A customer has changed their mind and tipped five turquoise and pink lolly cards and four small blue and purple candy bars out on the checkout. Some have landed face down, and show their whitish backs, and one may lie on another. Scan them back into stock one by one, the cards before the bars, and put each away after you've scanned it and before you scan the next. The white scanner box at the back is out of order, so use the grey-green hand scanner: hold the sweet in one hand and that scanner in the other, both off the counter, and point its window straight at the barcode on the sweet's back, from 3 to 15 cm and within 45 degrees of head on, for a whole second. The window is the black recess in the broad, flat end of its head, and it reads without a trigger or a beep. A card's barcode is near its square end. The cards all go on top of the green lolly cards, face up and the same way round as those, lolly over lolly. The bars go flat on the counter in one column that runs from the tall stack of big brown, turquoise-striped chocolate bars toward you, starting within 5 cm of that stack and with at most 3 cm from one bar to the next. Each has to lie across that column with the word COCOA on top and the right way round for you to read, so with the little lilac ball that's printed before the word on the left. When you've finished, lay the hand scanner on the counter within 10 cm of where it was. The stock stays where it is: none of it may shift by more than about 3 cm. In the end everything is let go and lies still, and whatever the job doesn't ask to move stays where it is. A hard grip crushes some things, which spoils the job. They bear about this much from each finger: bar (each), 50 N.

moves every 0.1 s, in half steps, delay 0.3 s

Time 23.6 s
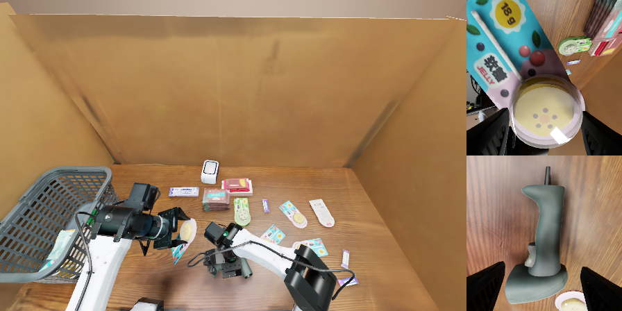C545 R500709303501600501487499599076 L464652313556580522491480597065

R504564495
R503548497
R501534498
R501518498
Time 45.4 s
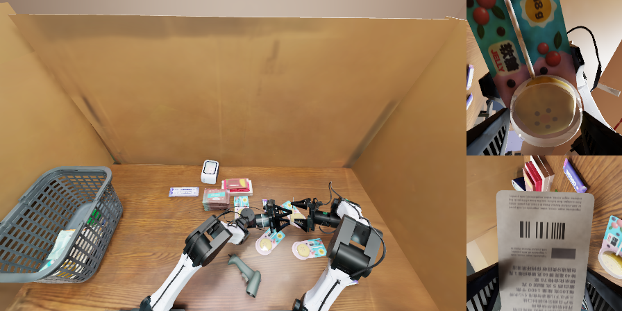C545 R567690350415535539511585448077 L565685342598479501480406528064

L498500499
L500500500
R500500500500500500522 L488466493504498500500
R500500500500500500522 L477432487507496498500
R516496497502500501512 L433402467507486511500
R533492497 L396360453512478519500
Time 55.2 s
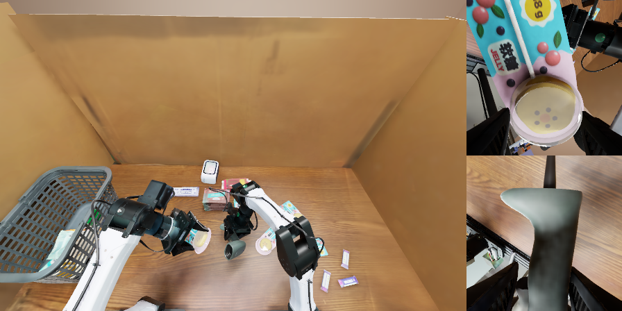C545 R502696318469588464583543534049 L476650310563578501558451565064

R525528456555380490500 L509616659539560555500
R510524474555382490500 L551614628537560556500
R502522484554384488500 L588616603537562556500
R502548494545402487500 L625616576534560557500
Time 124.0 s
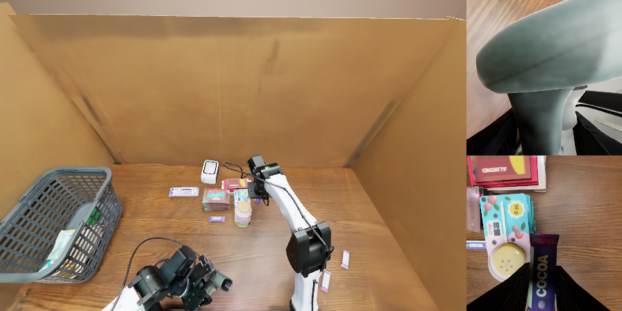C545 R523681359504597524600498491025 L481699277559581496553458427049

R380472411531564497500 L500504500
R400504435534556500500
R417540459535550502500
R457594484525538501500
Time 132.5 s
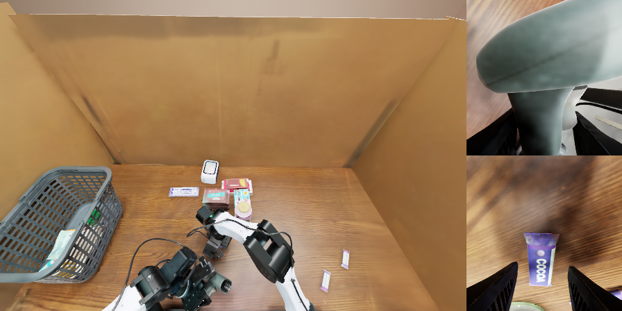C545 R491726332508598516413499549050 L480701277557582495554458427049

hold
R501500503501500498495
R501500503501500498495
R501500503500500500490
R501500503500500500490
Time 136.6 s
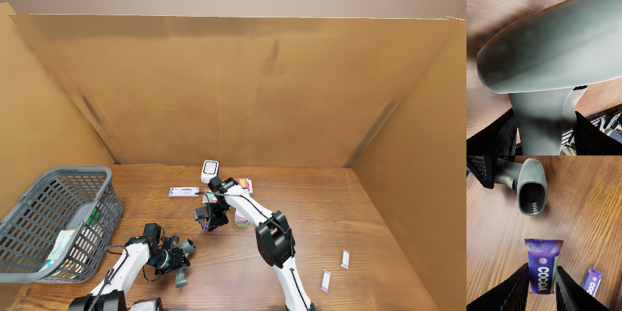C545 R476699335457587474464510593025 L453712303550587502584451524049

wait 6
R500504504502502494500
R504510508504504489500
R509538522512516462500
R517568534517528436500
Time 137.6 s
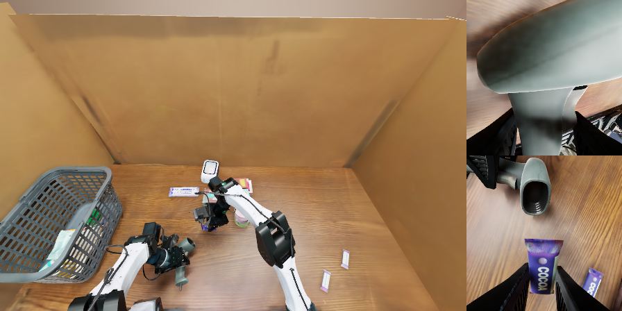C545 R476699335457587474464510593025 L453712303550586503584451525049

R524596545531540417500
R527610548543546407500
R532596550548544416500
R536578554552542428500
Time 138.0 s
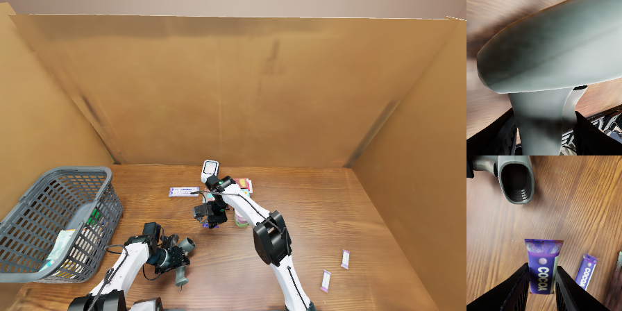C545 R477705340475595484477510597025 L453712303550586503584451525049

R533556544542530450500
R522540532531520467500
R511536521522510480500
R505544510513504488500
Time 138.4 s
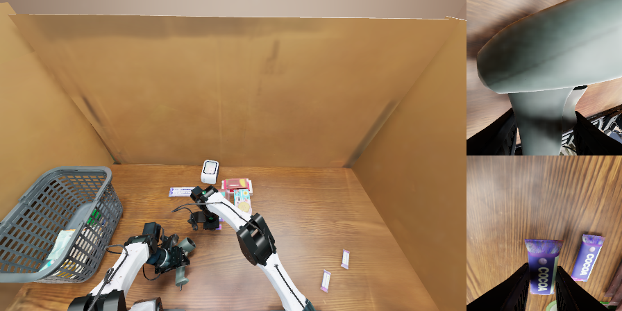C545 R480719345510599503497497600025 L453712303550586503584451525049

R505546498507500488500
R509548486501498485500
R509540486500496487500
R507532488502496490500
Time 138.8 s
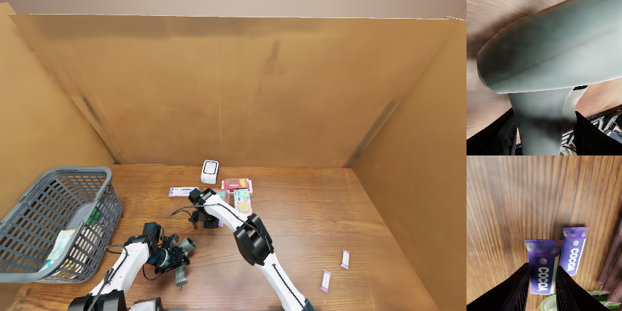C545 R480721349513598512503488599025 L453712303550586503584451525049

R507526488502496490500
R507522488502496490500
R507520488502496490500
R504520489502496490500
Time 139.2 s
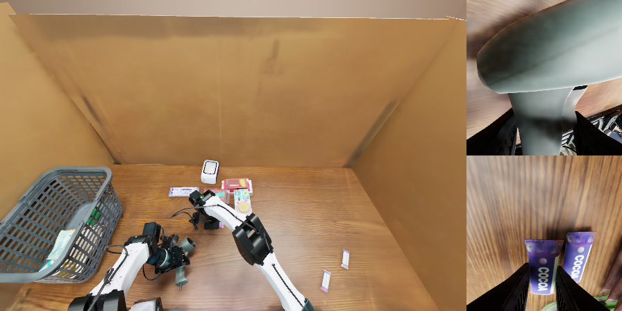C545 R481724349514598511503488599025 L453712303550586503584451525049

R503516491501496492500
R502512494500498494500
R505510498
R504508500
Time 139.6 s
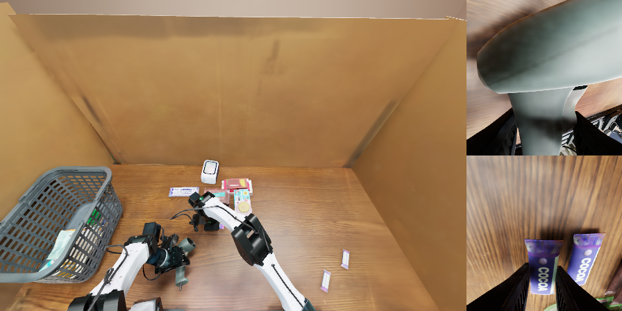C545 R481725348516598512501487599025 L453712303550586503584451525049

hold
hold
hold
R501498498500500500515
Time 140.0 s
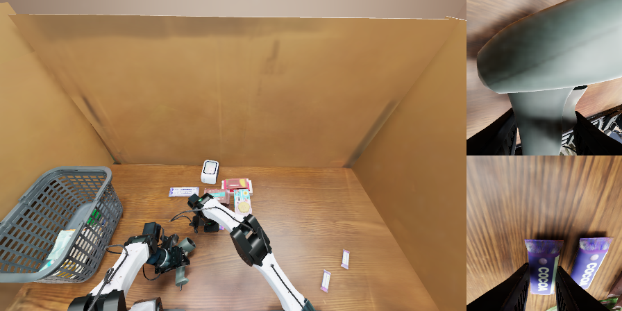C545 R481726347518598512500487599025 L453712303550586503584451525049

R500498500500500500515
R501498498500500500509
hold
hold
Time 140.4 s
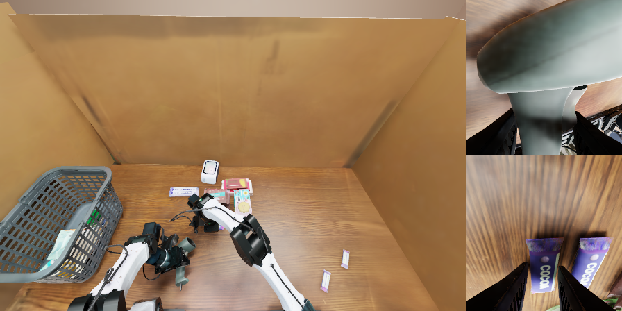C545 R482726348518597513500487599038 L453712303550586503584451525049

hold
R494474504503500503500
R488450508504500506500
R488402510507500509500 L501488498
R479356516513500516500 L501476498
R501350503518512521500 L504464501502506501500
R522354491521524529500 L508454512509510503500
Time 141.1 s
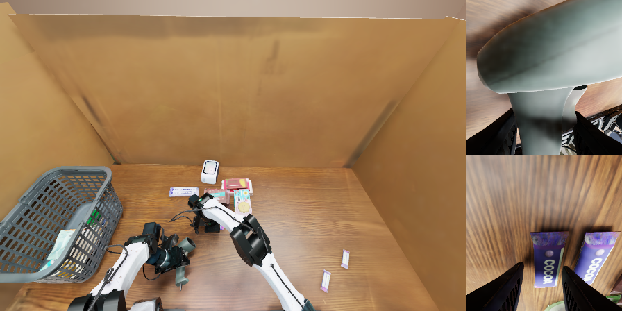C545 R483723346521597510500489599038 L453712303550586503584451525049

R581396449517548530512 L534470517522534510500
R622448417510566529512 L559488513528558517500
R664488392502582524506 L580504508533580521500
R673504385500590523500 L588510511536590524500
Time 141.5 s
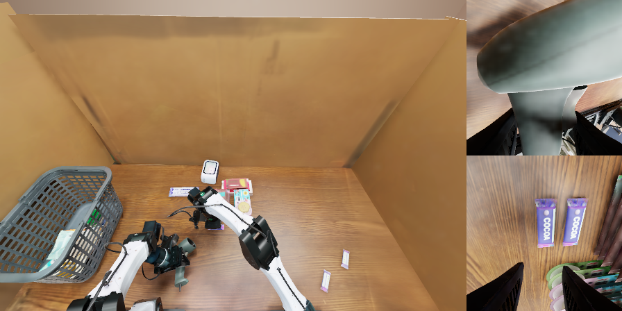C545 R487706342514598516509482598045 L455708302550587498585452520049

R666506387504594525500 L591518513540596525500
R659504393507594526500 L593520513542598524500
R652502407510594525500 L593520515545600523500
R648502418511594523500 L594518518548602520500
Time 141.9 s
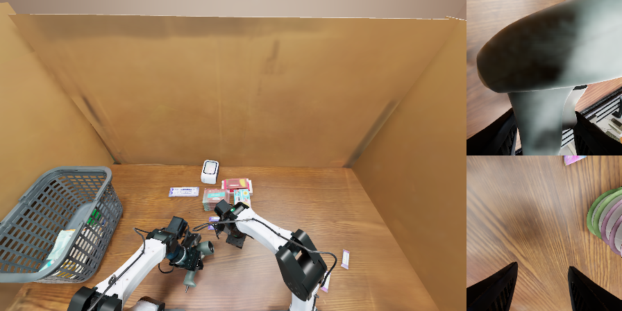C545 R517708321513599510550485585050 L471710301539592491586460468049

R640504433512592519500 L595516520549602516500
R638508438513588518500 L594516522550602514500
R635508446512584515500 L579512523545588512500
R631508452510580514500 L564508522540574508500
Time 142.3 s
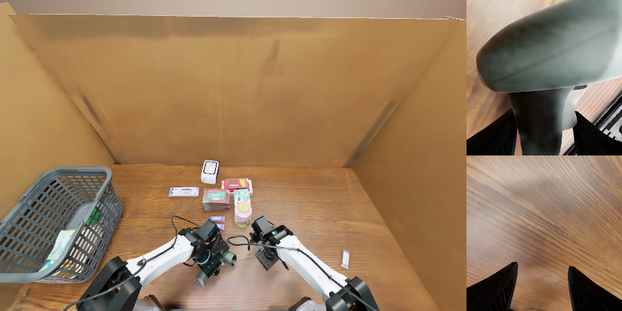C545 R545710305509599509587488549050 L488715300526596491557478421049

R627504464513572511500 L539510521528548506500
R625502467515566510500 L522514521520528503500
R624498469519560507500 L510522519514514503500
R623496469522556504500 L506528513510508502500
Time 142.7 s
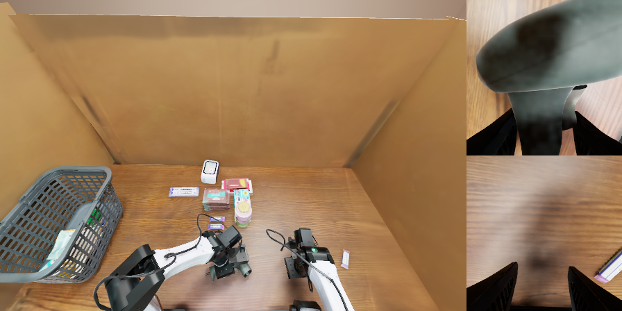C545 R571712296508599509600492494050 L499719301521598498520494402049

R592498476518538503500 L500526506508504503500
R567496486516524502500 L492522499504502506500
R537506503513508499500 L492514497502502505500
R526514512512500496500 L494510498
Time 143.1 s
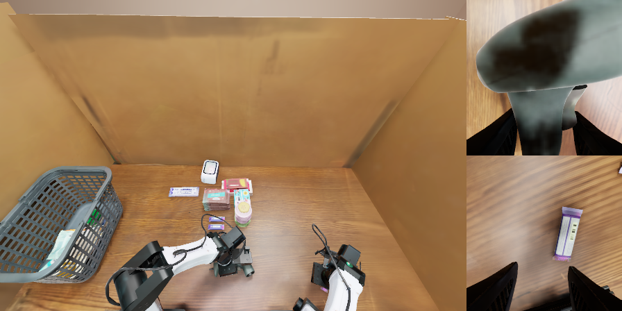C545 R591714288510599511589496454050 L502722304522598501515498401049

R511514510510496497500 L494508498
R501510503 L494508500
R504500506 L494508500
R506496507505498498500 L496508500
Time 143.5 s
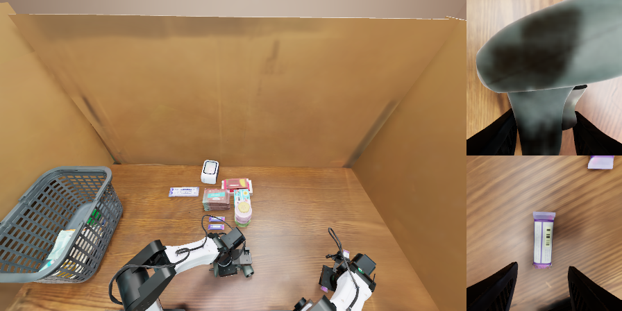C545 R596717288511598514587498450050 L501723303521598501515498401049

R506496507 L496506499
R506494507 L496504499
R506494507
R505494504
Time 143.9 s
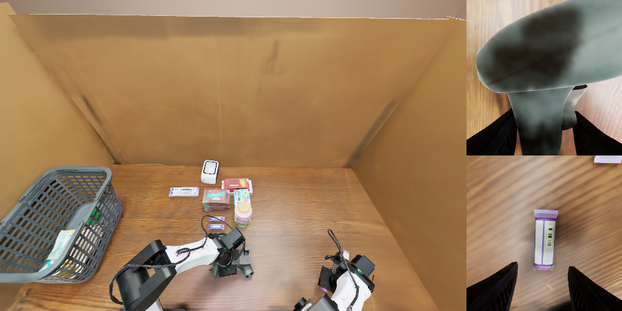C545 R595718288510598515587498451050 L501724303520598501514498401049

R505496504
R505496504
R503496503
R502496501
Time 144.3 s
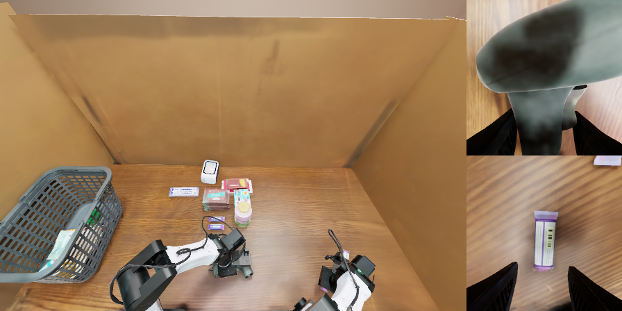C545 R596718288510598516587499451050 L500724303520598502514499401049

hold
hold
hold
hold
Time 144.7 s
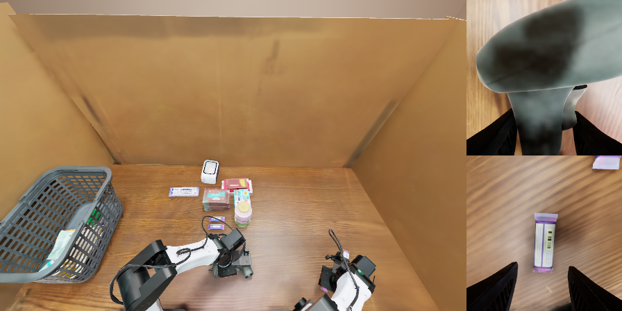C545 R596717289511598517587499451050 L500724303520598502514499401049

R500508500
R500516500
R498536499
R491556495498502506500
R488556491495502507500
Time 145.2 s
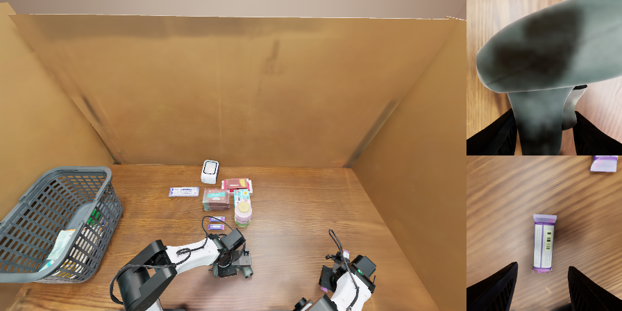C545 R597717289513598518587498451050 L500724303520598502514499401049

R486544491495502507500
R490526492496502505500
R490518492496502505500
R491512495
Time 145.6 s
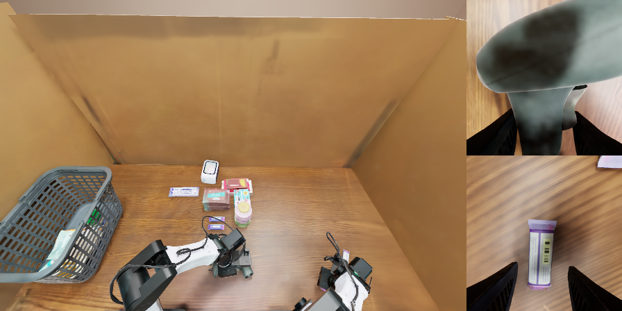C545 R597724290513597518587498451050 L500724303520598502514499401049

R491510495
R491510495499502504495
R491510495499502504495
R493508495499502504490
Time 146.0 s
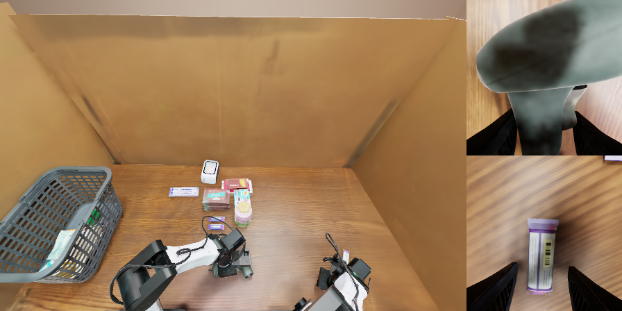C545 R597725289512598518587498451050 L500724303520598502514499401049

R496504499499502502490
R498502499499502502490
R500502500500500500490
R500500500500500500490
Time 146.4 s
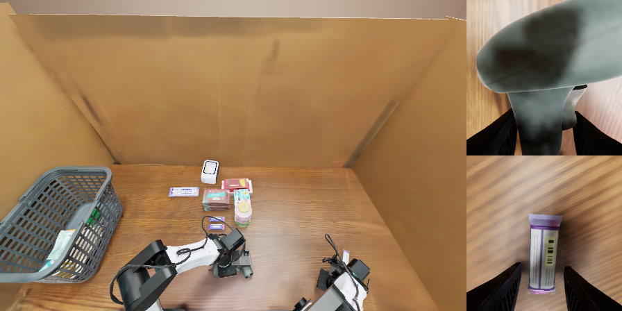C545 R596726289511598517587499451038 L500724303520598502514499401049

R500500500500500500490
R500500500500500500490
R500500500500500500490
R500500500500500500495
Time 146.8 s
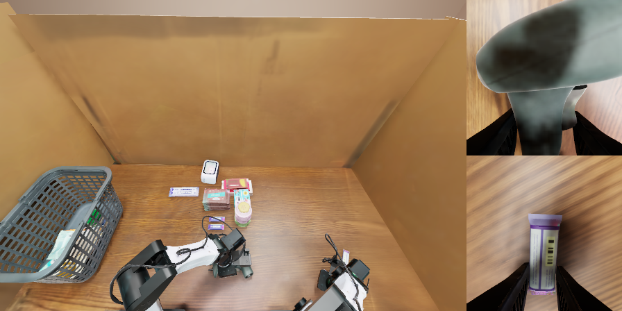C545 R596726289511598517587499451025 L500724303520598502514499401049

R500500500500500500495
R500500500500500500495
R500500500500500500505
hold
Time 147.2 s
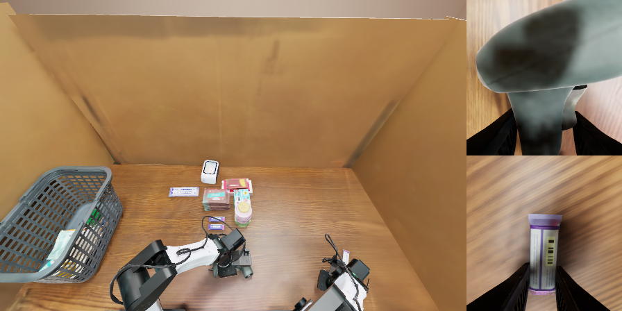C545 R596726289511598517587499451025 L500724303520598502514499401049

hold
R509474505503500497500 L500500500500500500528
R519448513505500491500 L500500500502500501528
R517426517509500493500 L510472508504500495515
R521414525512500492500 L518444515507500492500
R483416541523504513500 L516406514508500490500
